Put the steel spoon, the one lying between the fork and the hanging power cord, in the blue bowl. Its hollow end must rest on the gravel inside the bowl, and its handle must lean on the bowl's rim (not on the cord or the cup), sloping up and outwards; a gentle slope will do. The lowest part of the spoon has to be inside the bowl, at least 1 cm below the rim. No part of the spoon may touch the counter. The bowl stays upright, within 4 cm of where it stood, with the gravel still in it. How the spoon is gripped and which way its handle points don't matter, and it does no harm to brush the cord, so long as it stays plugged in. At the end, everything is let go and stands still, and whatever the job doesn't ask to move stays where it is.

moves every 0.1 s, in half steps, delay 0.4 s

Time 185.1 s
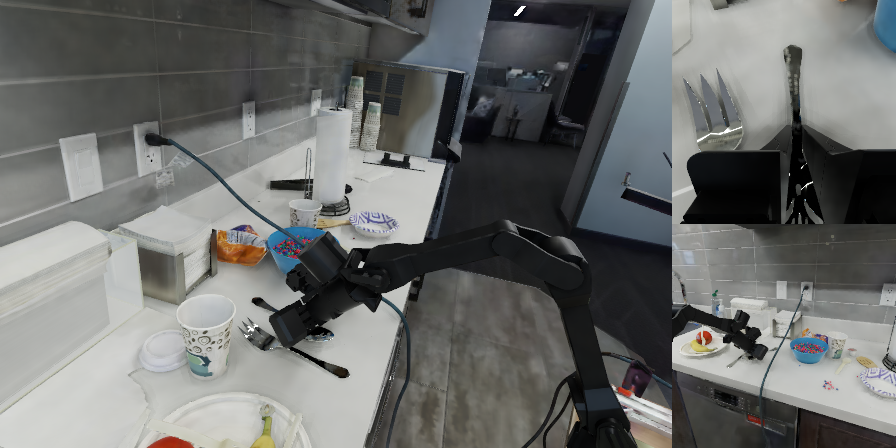C525 R496632405446572543563501578007

R503472512504496506493
R503472512504496506493
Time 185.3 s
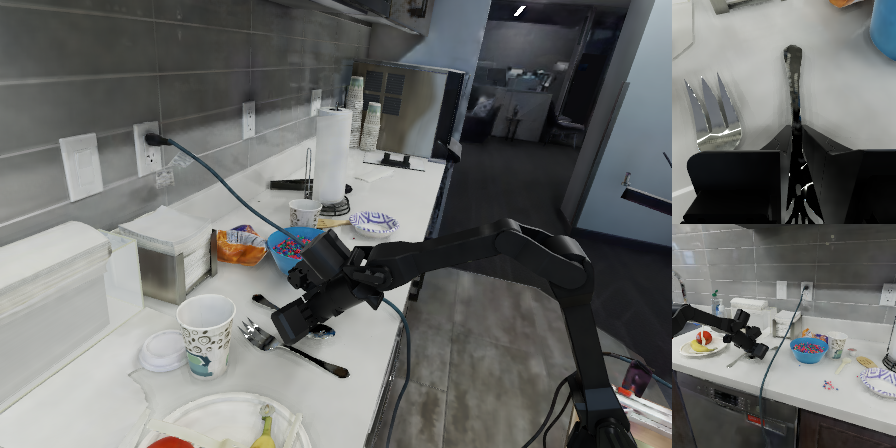C525 R496631406445571543562500578007

R505470512506496506493
R505472510506494506493
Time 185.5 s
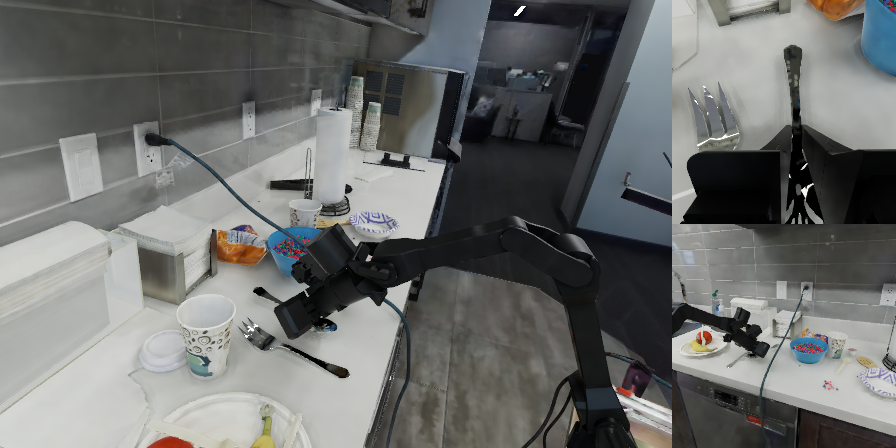C525 R497628408442568544561500579007

R505472514506496506493
R503470512506496506493
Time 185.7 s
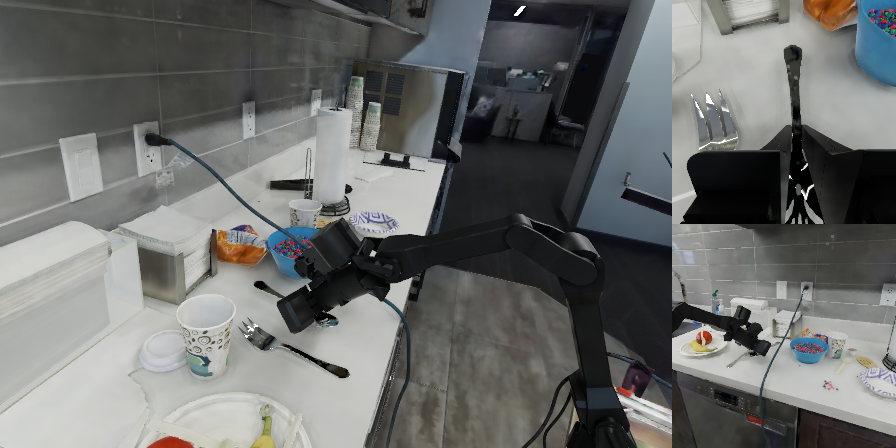C525 R497626409441567545560500580007

R503478508504496506493
R503478508504496506493
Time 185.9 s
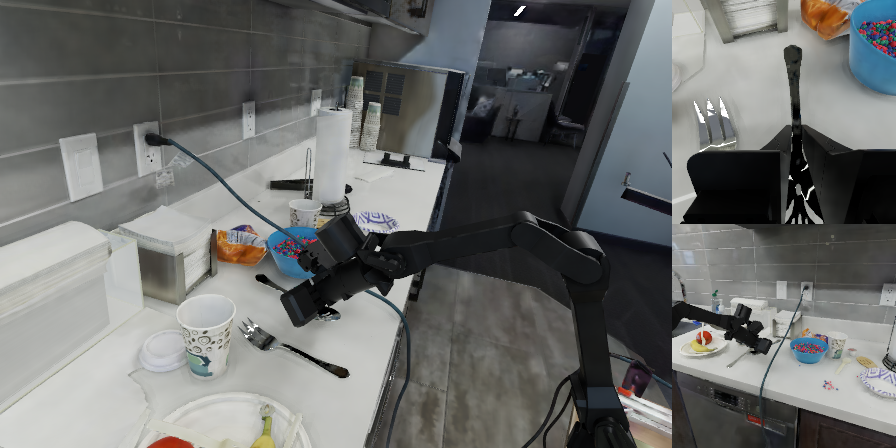C525 R497623411439565545559501580007

R503476510504496506493
R505472514504496506493
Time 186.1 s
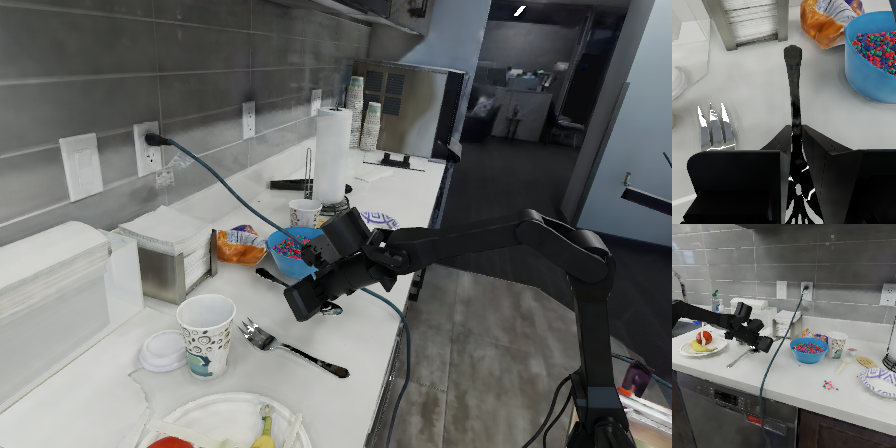C525 R497620412436563545558500582007

R505470514504496506493
R505472512506496506493
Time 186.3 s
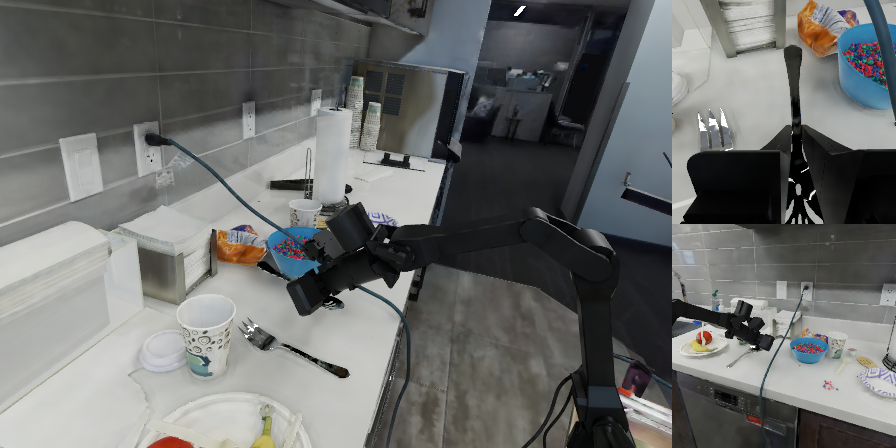C525 R498618414435561545557500582007

R505472512506496506493
R505472512506496506493
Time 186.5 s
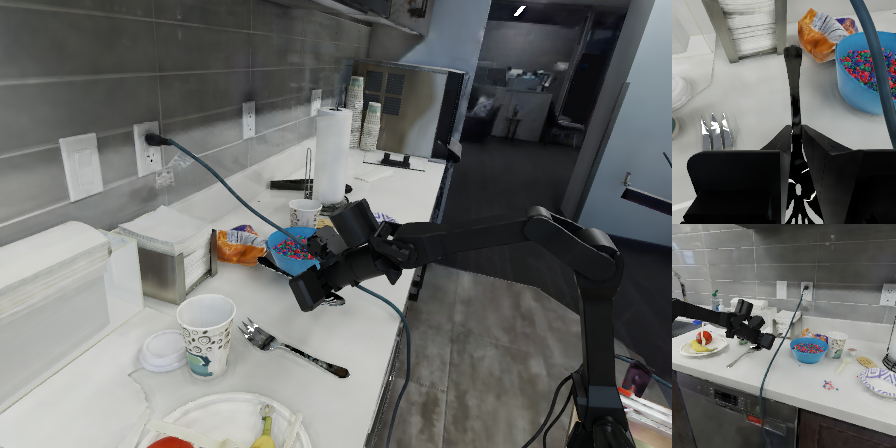C525 R498616415433559545556500583007

R503480508502498506493
R503480510502498506493
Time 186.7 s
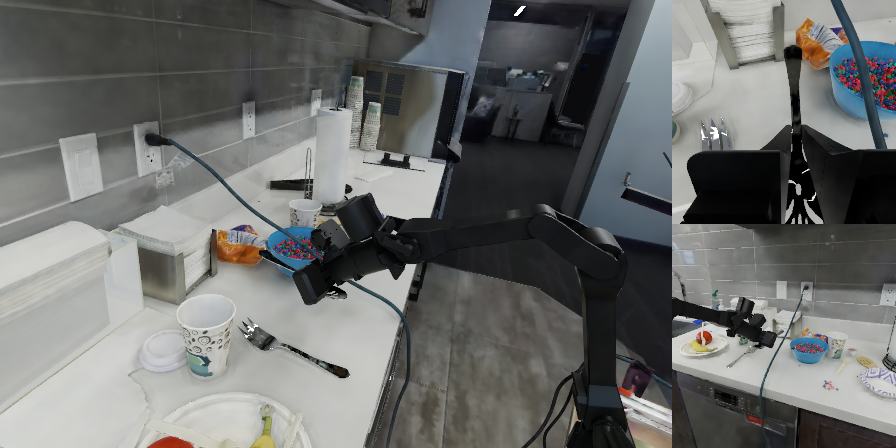C525 R498613417431557545555500584007

R505476514504498506493
R505470514506496506493
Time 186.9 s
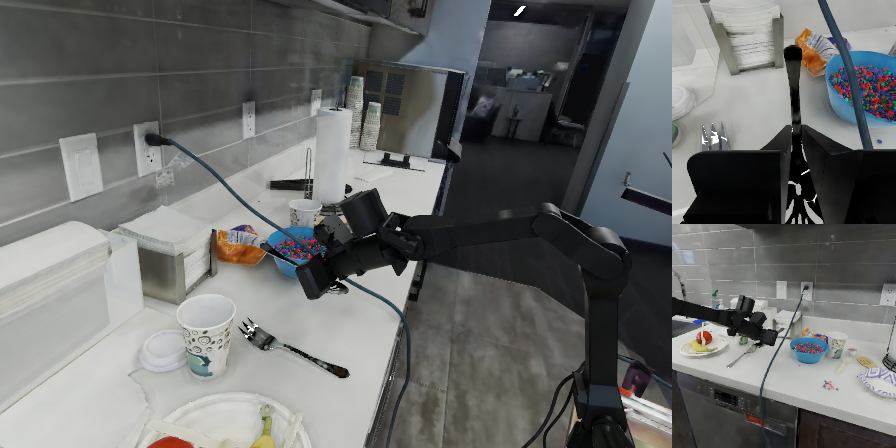C525 R499610418429554545554500584007

R505472514506496506493
R503478508504498504493
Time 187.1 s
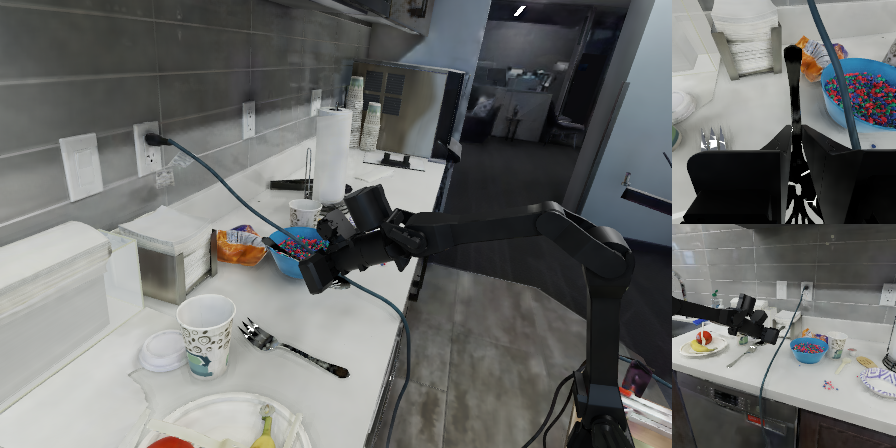C525 R499609419428553545553500585007

R503478510504498504493
R503476512504498506493
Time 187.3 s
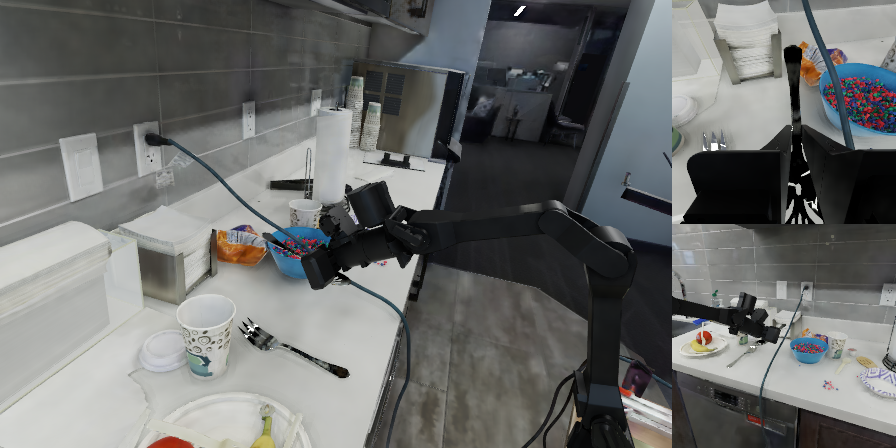C525 R499606420426551545552501585007

R505472516504498506493
R507472517504498506493
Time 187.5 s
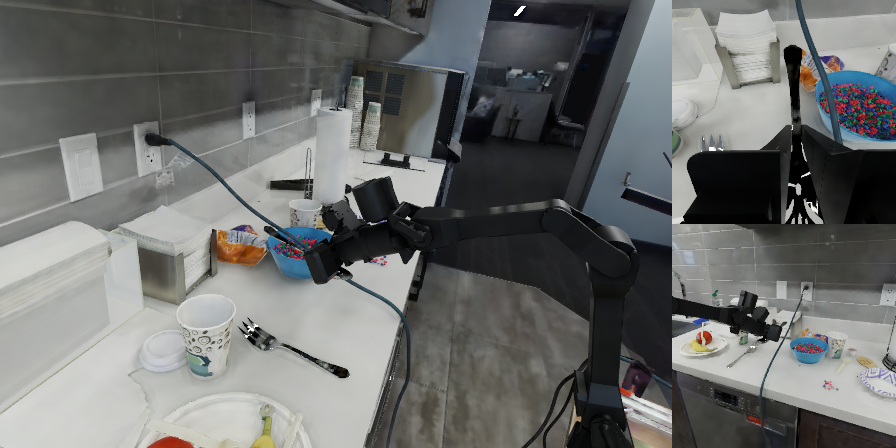C525 R499604422425549545551500586007

R505470514503498508493
R503480510502498506493
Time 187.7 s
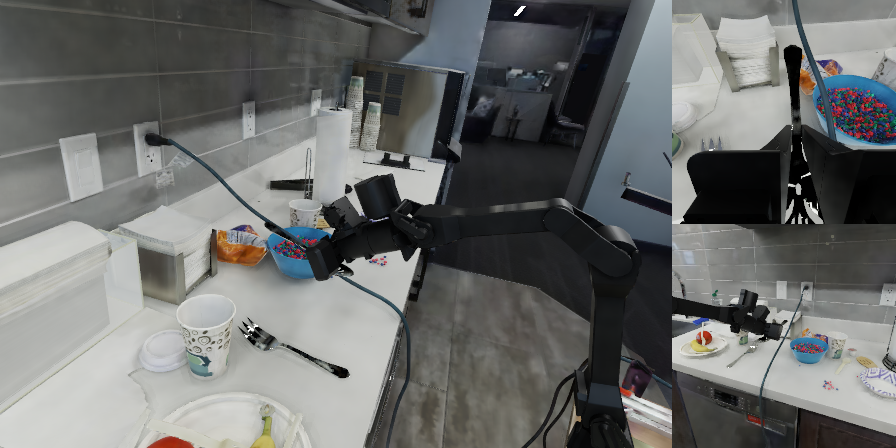C525 R499603422425548545551500586007

R501480508504498504493
R505476512504498504493
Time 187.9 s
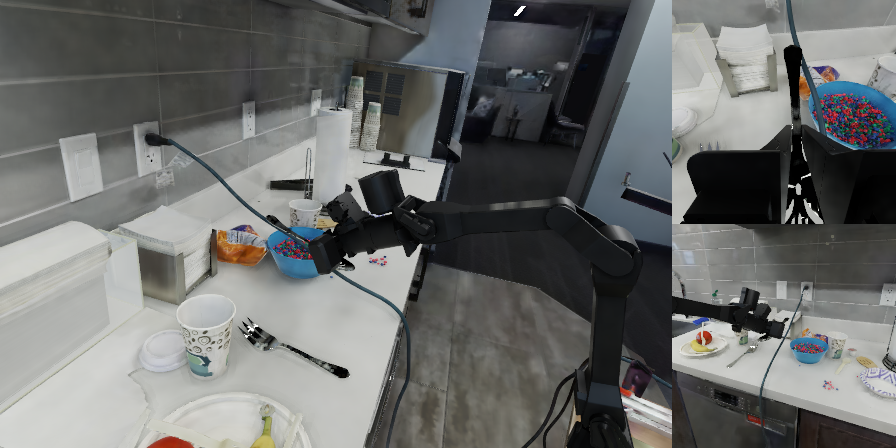C525 R500600425423545545550500586007

R507472517504498506493
R505482510
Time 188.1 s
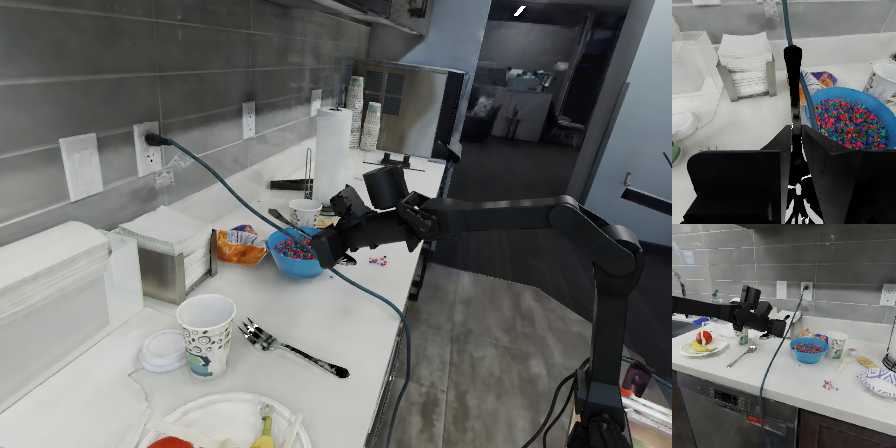C525 R500598426422543545550500587007

R502492504
hold
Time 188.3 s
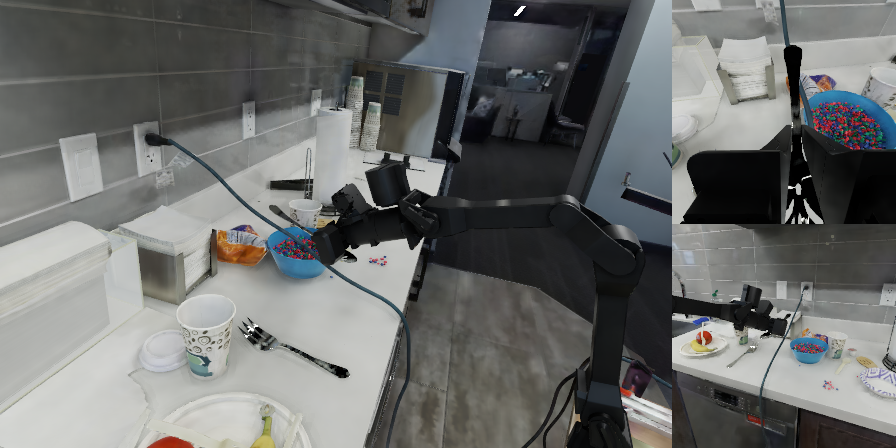C525 R500596427421542545549501587007

hold
hold
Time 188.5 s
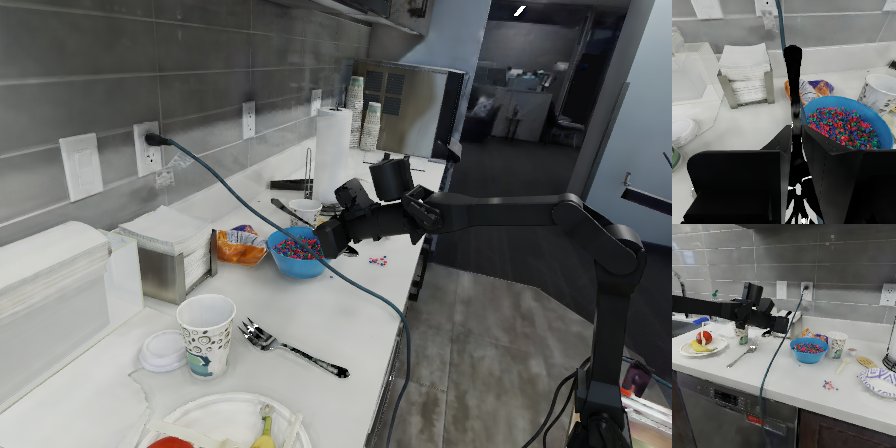C525 R501593429420540545549501587007

hold
hold
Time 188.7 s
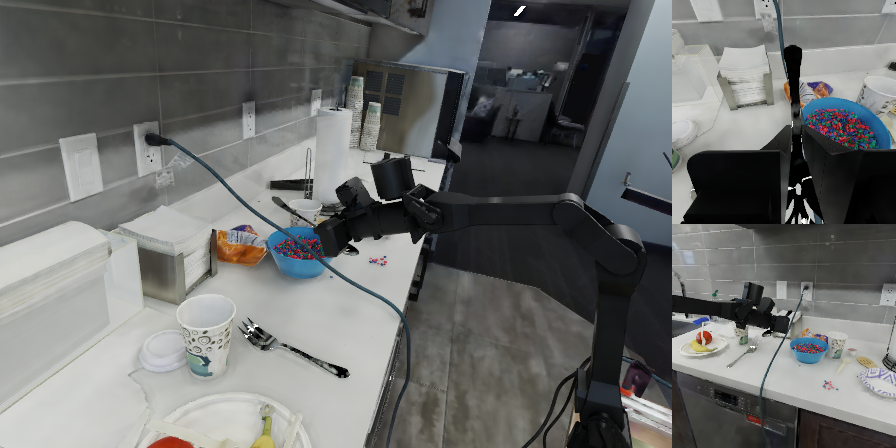C525 R501593429420539545549501587007

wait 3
R496502506
R486502521500498498493
R477508544500496496493
R471514566498494494493
R466526580499494492493
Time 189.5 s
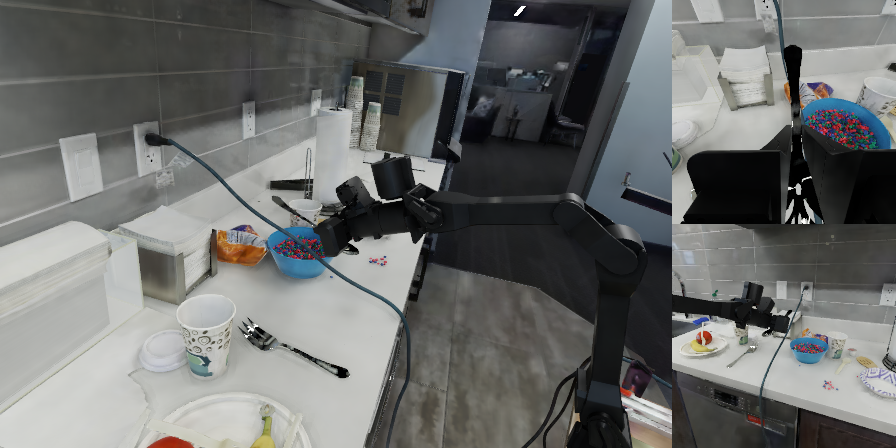C525 R501593429419539545549501587007

R469534590497494492493
R475538594498492494493
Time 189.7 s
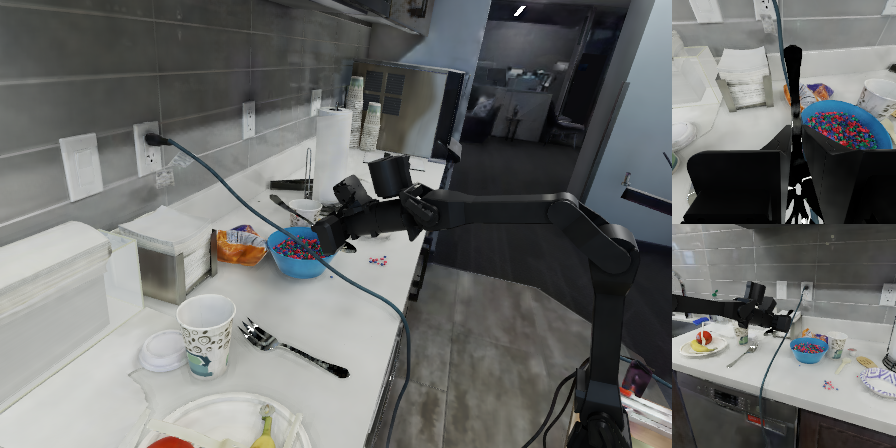C525 R500593431419539544548501588007

R483540595496492496493
R491544588496492496493
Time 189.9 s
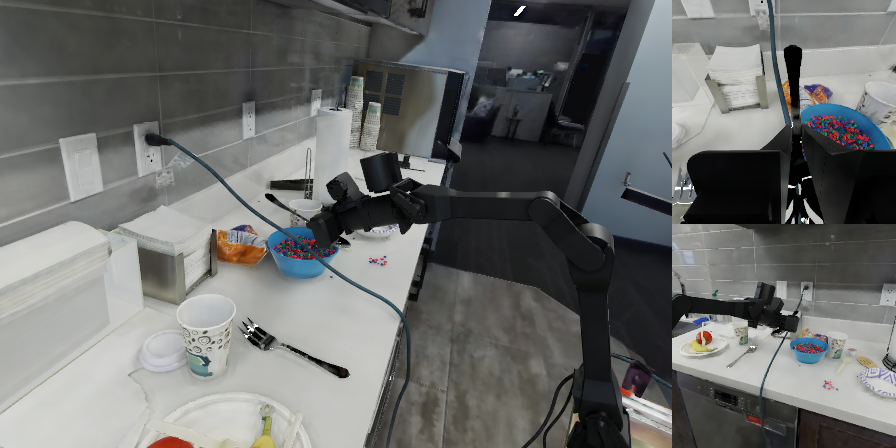C525 R497594437419541543547500588007

R499540572496494496493
R502536556
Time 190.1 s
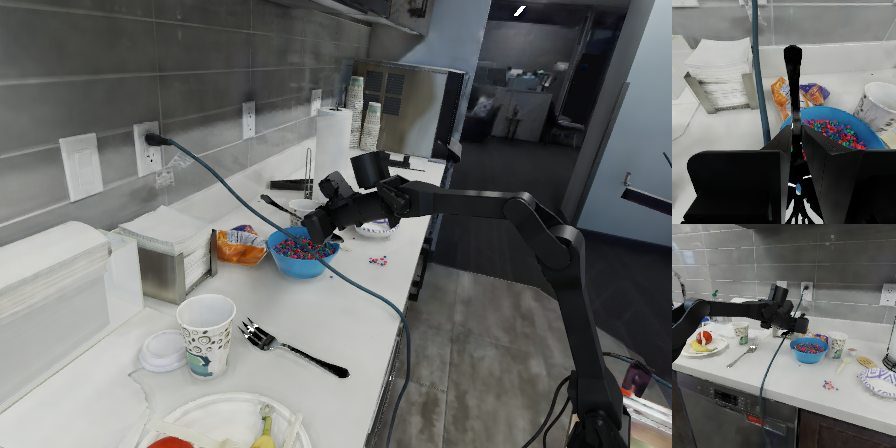C525 R494597446420543541545499589007

R502520532
R501510512
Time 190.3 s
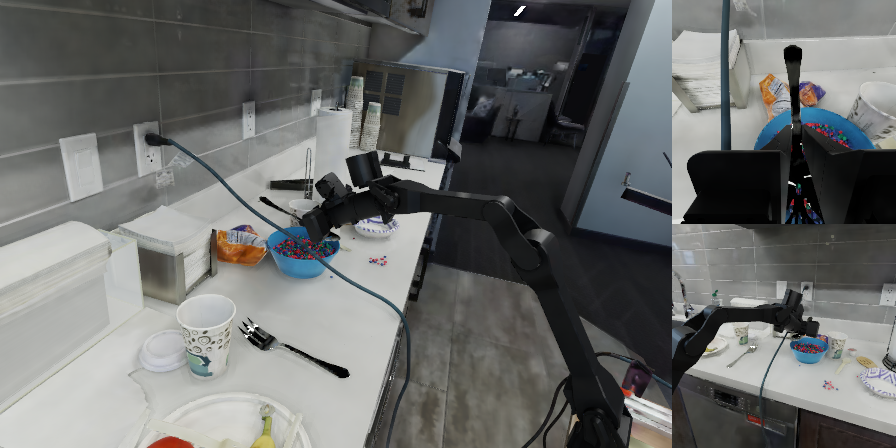C525 R492603458419546537542500591007

hold
hold
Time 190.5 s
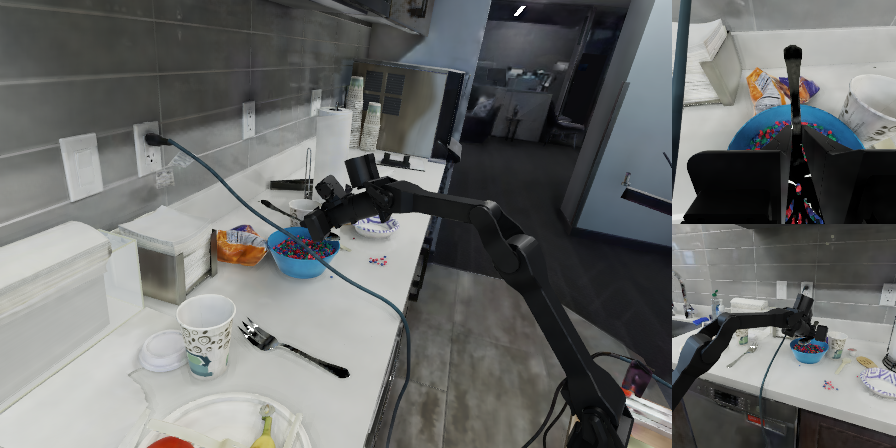C525 R493607465419547535540501592007

hold
hold
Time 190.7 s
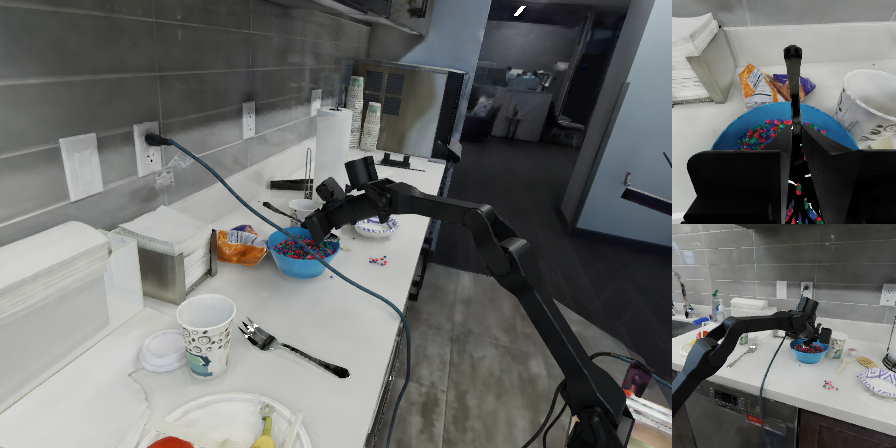C525 R493609467419548535540501592007

hold
R494508504
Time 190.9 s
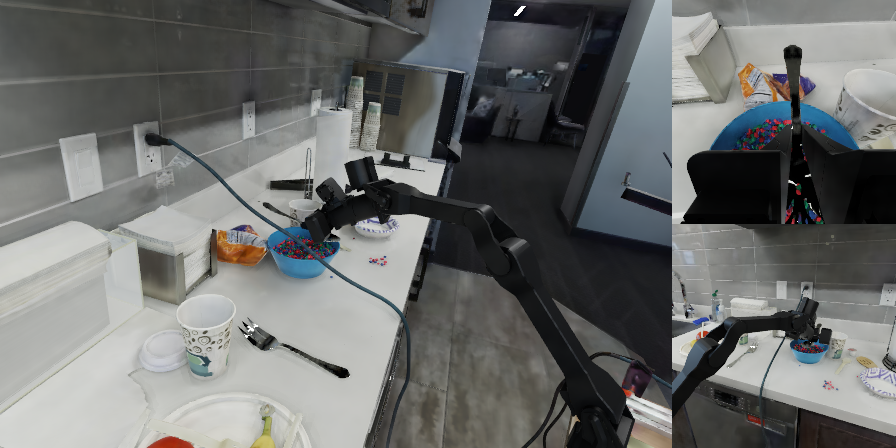C525 R493609468419548535540501592007

R489516507
R489518507500498502493
R491520507
R490516503
